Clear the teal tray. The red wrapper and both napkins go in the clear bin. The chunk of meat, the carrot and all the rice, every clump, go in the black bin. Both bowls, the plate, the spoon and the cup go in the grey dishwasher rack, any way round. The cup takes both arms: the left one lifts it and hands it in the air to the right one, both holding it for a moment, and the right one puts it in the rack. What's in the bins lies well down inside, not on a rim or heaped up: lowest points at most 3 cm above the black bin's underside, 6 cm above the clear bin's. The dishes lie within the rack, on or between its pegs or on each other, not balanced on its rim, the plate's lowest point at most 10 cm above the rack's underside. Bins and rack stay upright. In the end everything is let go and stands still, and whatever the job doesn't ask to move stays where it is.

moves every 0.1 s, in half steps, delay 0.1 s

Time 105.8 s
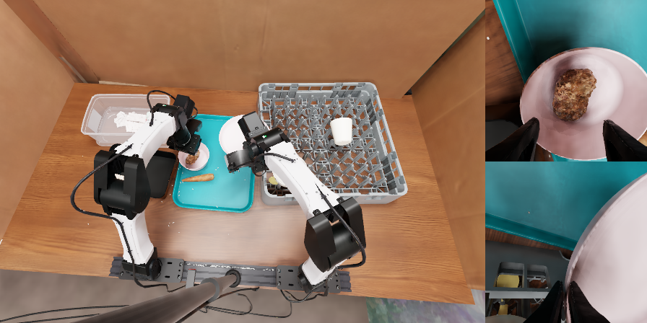C567 R511685328492595530470469590004 L453703343503600505595499468051

R502474504507500504498 L506500499
R502490501 L500500500
hold
R500504500
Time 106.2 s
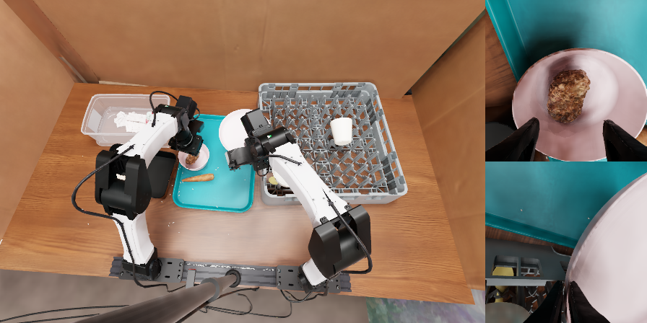C567 R511681329489594533471465589004 L454704343503600505595499468051

R500504500
R500504500
R500504500
R500504500
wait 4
R527496513 L498524499
R552490527498504499498 L496550499501502498500
R572486540501506498498 L491570492497504501500
R572488543 L489564491496504502500
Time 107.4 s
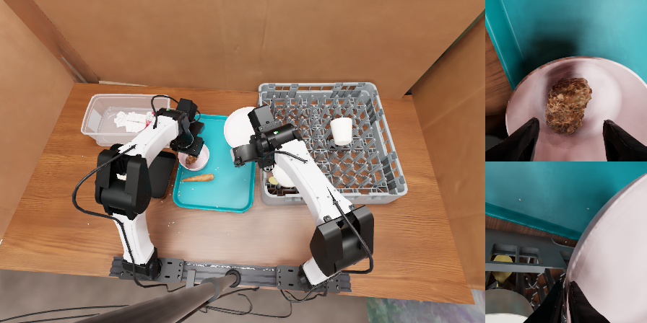C567 R519678332491593534475464590004 L454709344504600508595499468051

R570496539498502499498 L489558491494504501500
R549504527 L492540494494504501500
R548510529496498499498 L492524497
R552514530494498501498 L491518499
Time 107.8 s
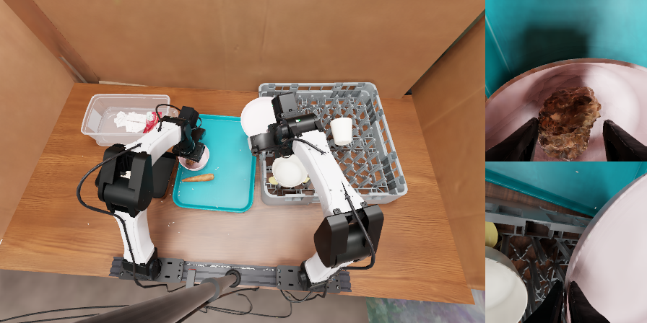C567 R530675338492593535477464591004 L454716343503600507594499467051

R546516528 L493514500
R552524530497500501498 L491514499
R551532531497500501498 L491514499
R543530529 L491514499
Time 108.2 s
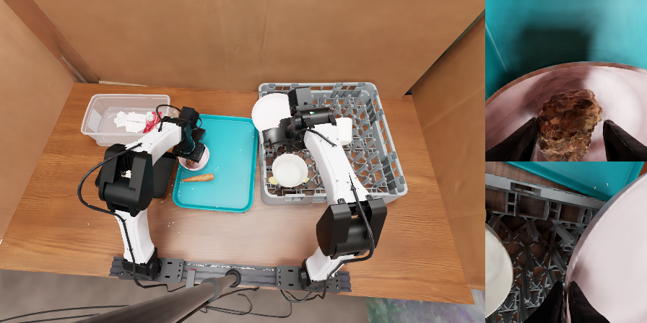C567 R540677343493594534480465591004 L454716343503600507594499467051

R548536532497500501498 L491514499499502502466
R551538536499500502498 L491512499499502502466
R559544541 L493510496497502501482
R545538530499500502498 L495510497497502501482
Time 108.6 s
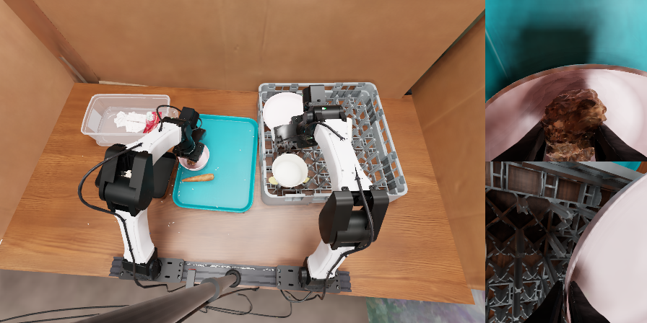C567 R551682348494594534483465592004 L454717343503600507594499466036

R534550525 L496508495497502501482
R528562526502498501498 L496506495
R523558520 L498504496
R513562499492500502498 L498480496
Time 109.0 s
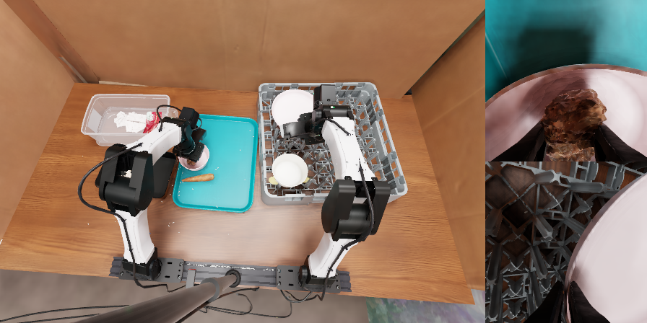C567 R557686354495592539483461591004 L454717343503600507594499465035

R502560487489498502498 L498460496
R494554487489498502498 L497452501
R494548484489498502498 L501438513
R494544487491498503498 L503428524511498498490
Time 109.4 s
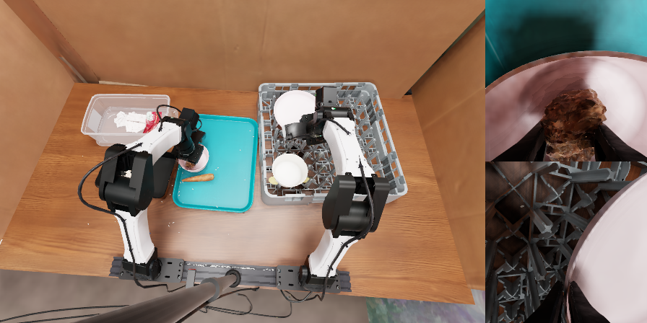C567 R558689354495593537483462591004 L453716339502600500594499465035

R494542487492498502498 L505422532514498497490
R494540487492498502498 L505422532515498495490
R495540485491500503498 L507424533517498497490
R495538485491500503498 L506424530517498497490
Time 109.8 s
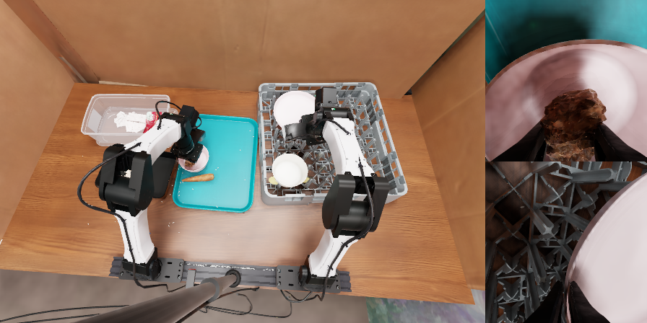C567 R558690354495593537483462591004 L453713339501600499594498465035

R496532488492500502498 L505424529517498497490
R497520493 L506422530518498495490
R497508498 L506422530518498495490
R498500499 L507426529519498496490
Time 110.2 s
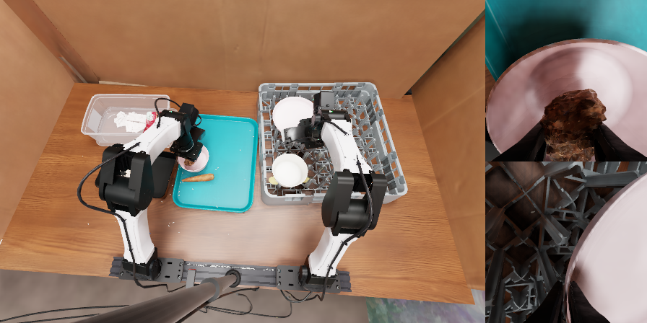C567 R558694353494594534483466592004 L453711339501600498594498465035

L505430529519498496490
L506432528519498496490
L506432528519498496490
L506432528518498495490
L506432528519498493490
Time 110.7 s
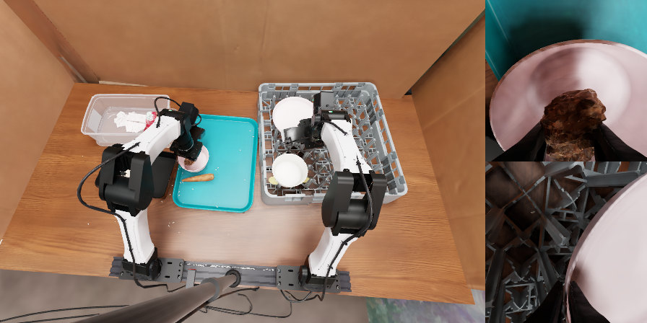C567 R558694352494594534483466592004 L453709340501600498594499465035

L507440526518498495490
L503458517512498496490
L500482507
hold
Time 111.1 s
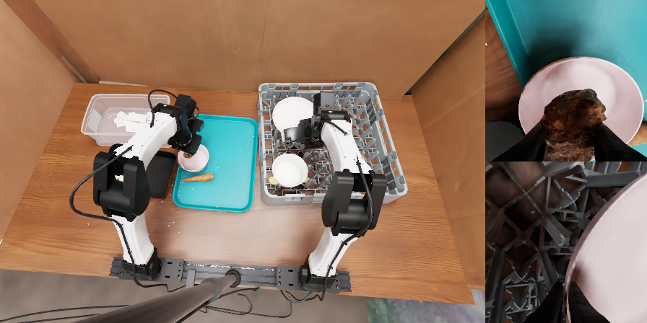C567 R558694352494594534483466592004 L454701343503600507594500465035

L498506496
L498506499
L498506499
L499506497
L499506497
L499506497
L499506497
L499506497
L499506497
L499504497
R500500500500500500538 L475500479497496501490
R500500500500500500538 L452496464499492502490
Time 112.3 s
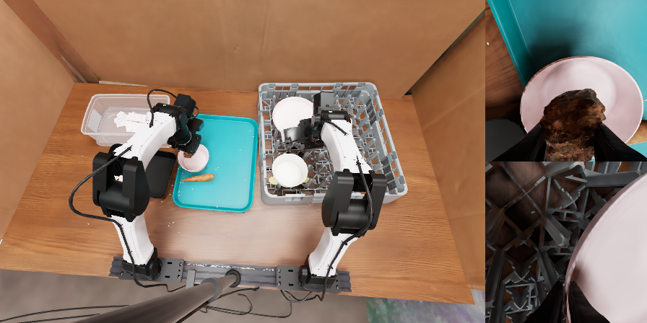C567 R558694352494594534483466592018 L453701343503600507594499465035

R500500500500500500522 L453496462499492502490
R500494500 L453484466504494501490
R500490500 L451482465506494499490
R499460502 L444490458504494501490
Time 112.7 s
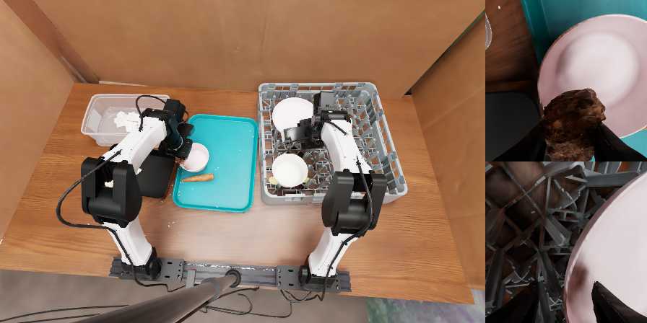C567 R558694352494594534483466592040 L444701336502600504596499473035

R499430502 L444498461504494501490
R498400513507500500500 L450504460504498501490
R500416522512500500500 L468502472
R473440518508508506500 L465508470502502501490
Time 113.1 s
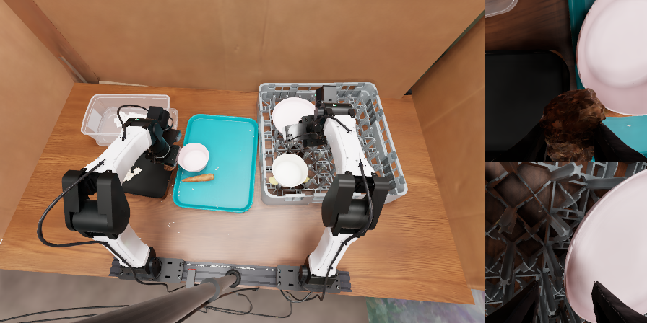C567 R558685352494595531483468593040 L435701330502600505598499479035

R449458512501514513500 L457516467502500501490
R423470511500522519500 L444528454502496501490
R405484517497526522500 L438534452502496501490
R411500511495526523500 L447534453502498501490
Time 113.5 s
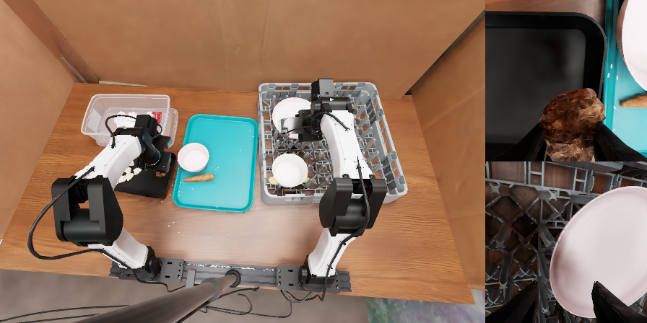C567 R548681352490594531493468594040 L427706324502600506599499485034

R415506513492528523500 L456540461502500501490
R417514513490530522500 L467546466502502501490
R415516513489530524500 L480548475
R411516511489530524500 L490546482500506500490
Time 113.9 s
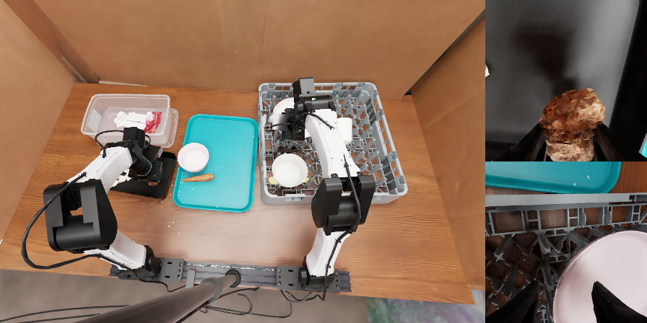C567 R536683352484594529508472596040 L420713319501600507599499489034

R411512515491530525500 L498536489498508499490
R410512517493530524500 L502534487496508499490
R405512517492530526500 L502530487494506498518
R403514513490530527500 L503528485494506498518
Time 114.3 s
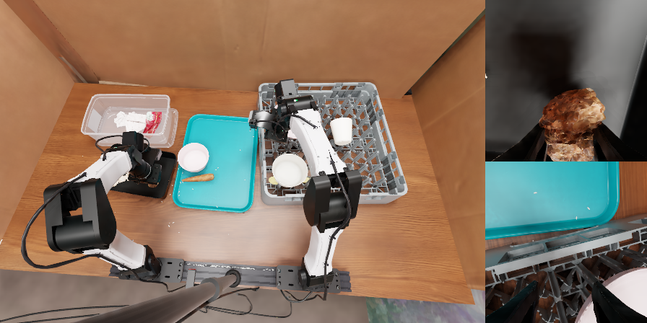C567 R522685353478593528524478594040 L419715320501600509599500488038

R423512511490526522500 L503524485494506498513
R422512513491526521500 L503522485494506498500
R417510517492528523500 L503522485493506500500
R411510515492526523500 L503522485493506500500
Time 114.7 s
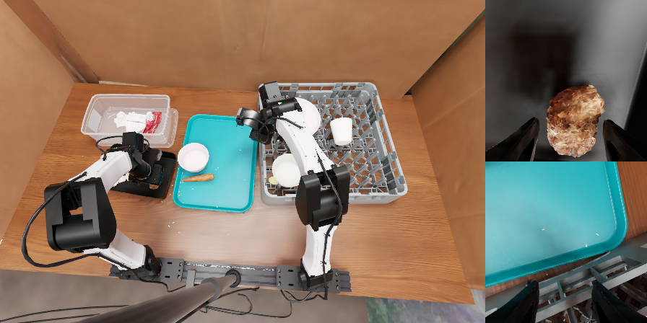C567 R510687354471592527538485591040 L419716319502600509599499487051

R407514510489528524500 L503518488496504499500
R404514511489528524500 L502510494
R410512513489528524500 L501504498
R409512512489528524500
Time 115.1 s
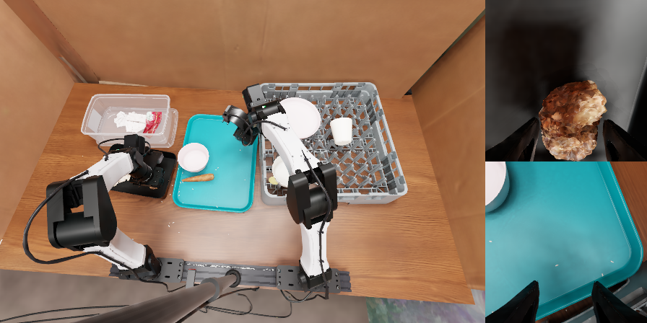C567 R496689354465590527550494586040 L419718318502600507599499486051

R406512512488530526500
R409512512489528524500
R406514508489528524500
R405516509489530524500
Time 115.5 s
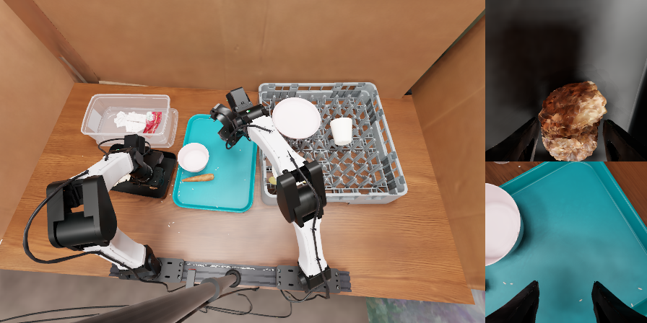C567 R483691355458586529561503579040 L419718318502600507599499486051

R411514508487528523500
R423522507487524520500
R440528508492520516500
R452528507494518513500
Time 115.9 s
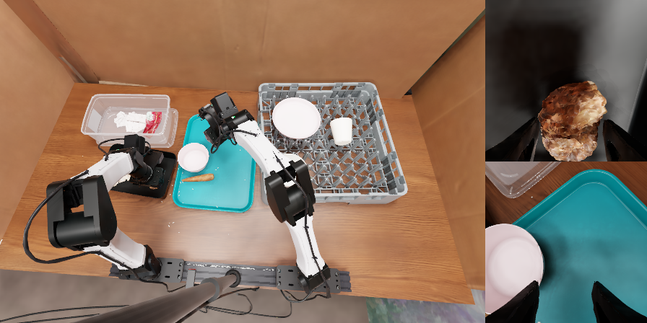C567 R471694356453583531569513571040 L419718318502600507599499486051

R466528501493512507500
R477538495492508502500
R486546496493504500500
R488548497
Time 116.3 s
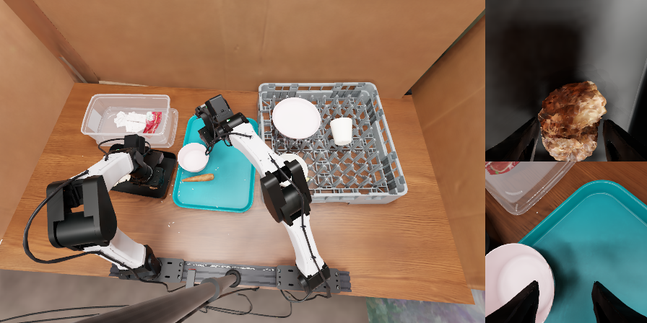C567 R467694357450581533572517567040 L419718318502600507599499486051

R491550492495500497500
R491552489493500496500
R491552489493500496500
R489550491496500495500
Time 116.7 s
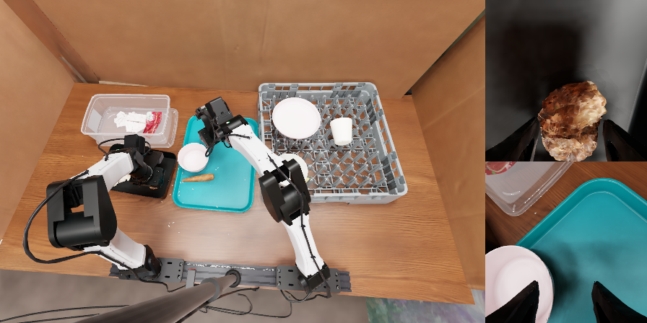C567 R467697357450580533573518566040 L419718318502600507599499486051

R494544491496500495500
R494540491496500495500
R496534495496500495500
R496532495496500495500
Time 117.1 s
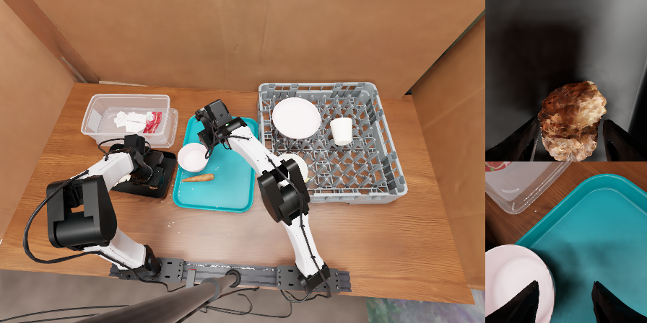C567 R466698356450580533573518566040 L419718318502600507599499486051

R496532495496500495500
R496532495496500495500
R496528495
R497514498
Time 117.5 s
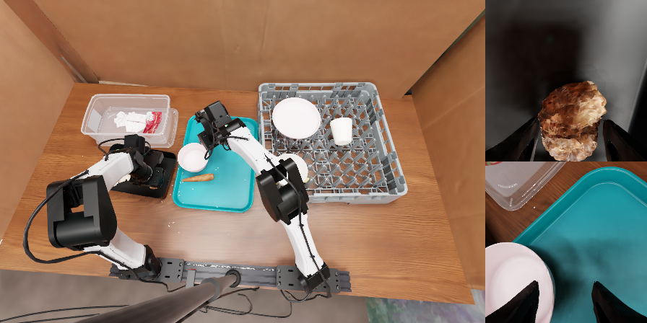C567 R466702355451582531573519566040 L419718318502600507599499486051

hold
hold
hold
hold
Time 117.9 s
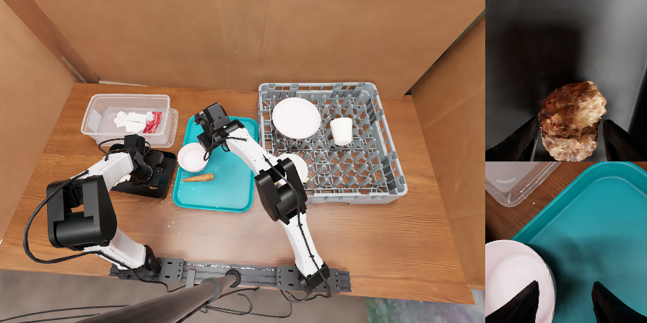C567 R466703355452582531573518566040 L419718318502600507599499486051

R494516491
R486532481
R486546474
R489542476
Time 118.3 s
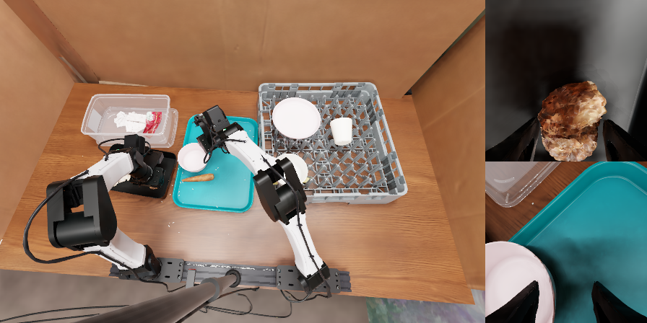C567 R464707354451581532573518566040 L419718318502600507599499486051

R494532487
R501532491
R503528492
R503522492
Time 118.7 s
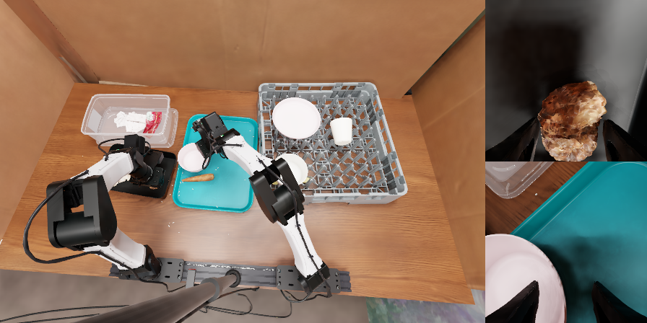C567 R463711353451581532573518566040 L419718318502600507599499486051

R502516494
R501510496
R501510496498498499494
R501510496498498499494
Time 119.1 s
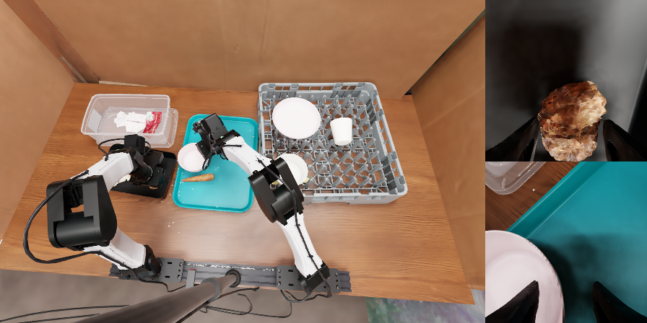C567 R463712352451581531573518566038 L419718318502600507599499486051

R501508496498498499493
R501506496
R501504496500500500495
R499504497
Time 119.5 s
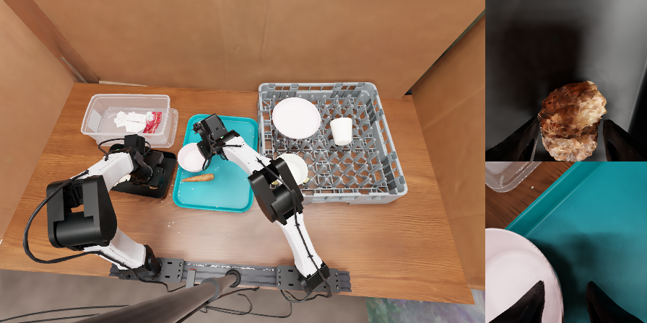C567 R463713352451582531573518566030 L419718318502600507599499486051

R501502498500500500471
R499498502500500500472
R501498503500500500493
R503500502501500498494
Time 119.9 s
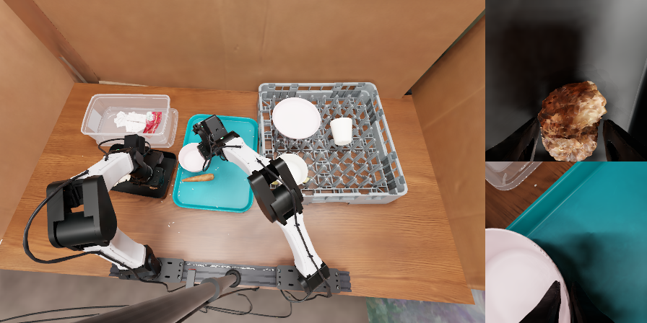C567 R462713351450581530572519566007 L419718318502600507599499486051

R503500502501500498494
R503500502501500498494
R503480502 L500488500
R503460502 L500476500
R505414503 L503444502
R502368508 L503410509
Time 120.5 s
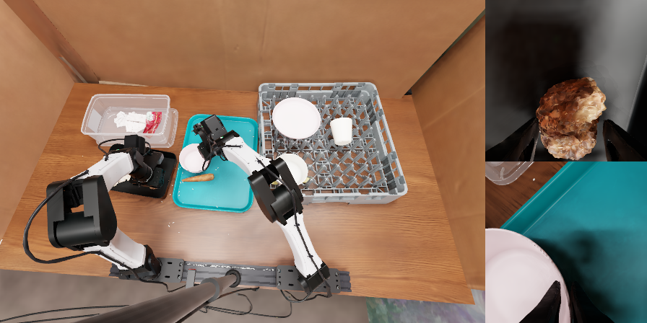C567 R464713349454585526573519565007 L420718314503600501599497486051

R512346515512498508494 L513404530513512502500
R502352526519498515495 L510422543519512503500
R516352523521498516495 L520442532515522503500
R517378521516498515495 L520456520511520502500
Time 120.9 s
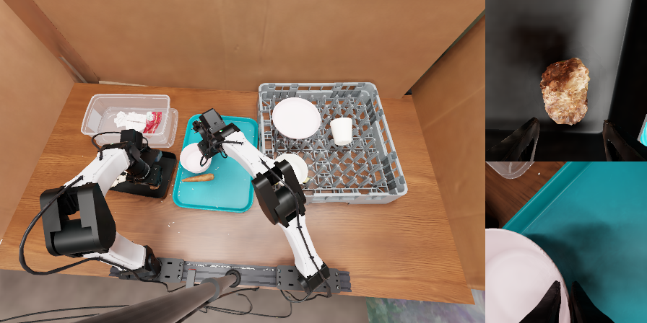C567 R466704348457587525573517566007 L421710315503600502598498482051

R539390516514498514495 L532456524511532502500
R554396509513498513495 L543454529513542502500
R567402496510496514495 L555452529513552502500
R573406491508496513495 L556454527512554500500
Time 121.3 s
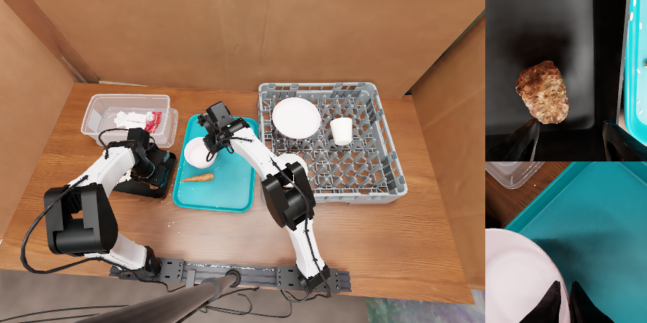C567 R475696350456585528574516565007 L427708316503600500594497465051

R573412488507494512495 L557454526512556500500
R571416487507494512495 L559456527512556500500
R569418486508492513495 L561458524510556499500
R570418484508492513495 L561460524510556499500
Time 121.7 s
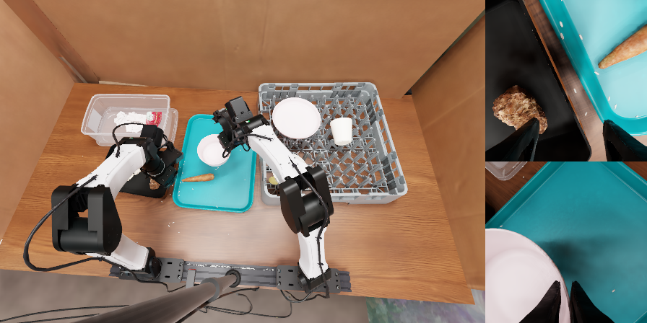C567 R488690348456585528574517565007 L436705317503600500580497441051

R569418483508492513495 L562464522507558500500
R569418483509492511495 L562468519507558500500
R567420482509492511495 L562472519504558501500
R567420482509492511495 L561474516503556499500
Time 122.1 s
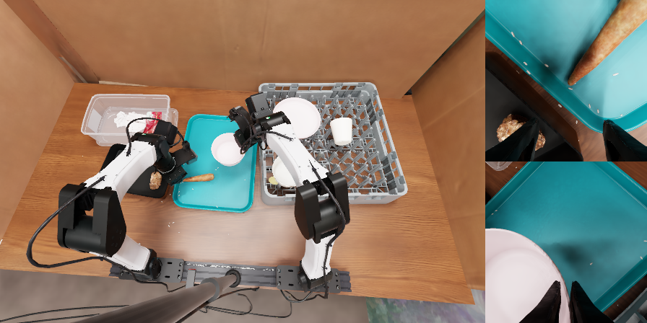C567 R501685346456585527574517566007 L445703318504600500561498420051

R567422482509492511495 L562474519503556499500
R567424482511492512495 L563474517504558501500
R567426482511492512495 L563476517506558499500
R565428481511490512495 L559480515504556498500
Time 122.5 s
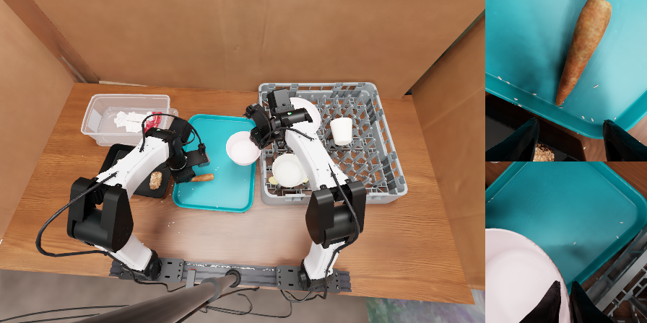C567 R513679344455585527573518566007 L454701319503600498536497407051

R540436486511490512495 L542482513503540499500
R534438489514492512495 L533490512503532499500
R528436490514492512495 L528494512504526498500
R533434490514494512495 L530496513504524498500
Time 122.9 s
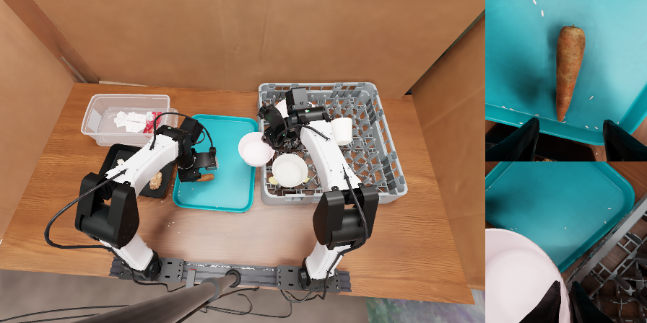C567 R522678342454586524572519567007 L458702319503600497519496402051

R529436493514494512495 L527494513504520498500
R520436494515494510495 L524500514506514499500
R514436497517494511495 L519502515507510497500
R512434500517496511495 L517504514507506497500
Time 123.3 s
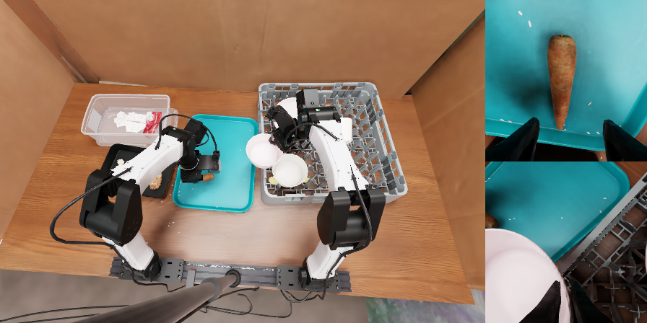C567 R527678341454586523571520568007 L460704319503600497513496401051

R512434500517498511495 L512508508503506499500
R512434500517498511495 L509512501
R512432500517498511495 L508516498
R510434499517498511495 L508516496
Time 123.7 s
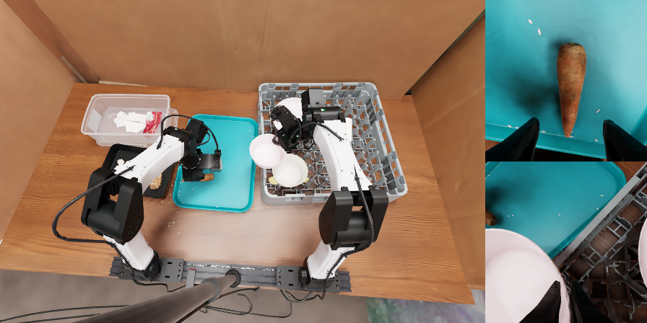C567 R530677340454586523571520568007 L461705321503600498513498401051

R503434502517498511495 L508512496
R498434503517498511495 L506506494
R496436502517498511495 L508502496
R497434505518498509495 L508500496
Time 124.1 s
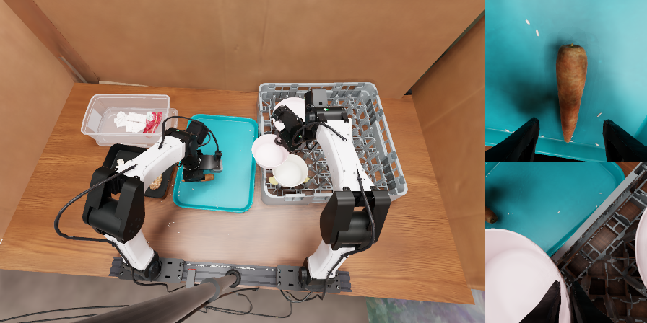C567 R530677340453585522570521568007 L461707321503600498513498401051

R497436505518498509495 L508500496
R497444505514498507495 L507500497
R496464502508498506495 L504500498
R497490501
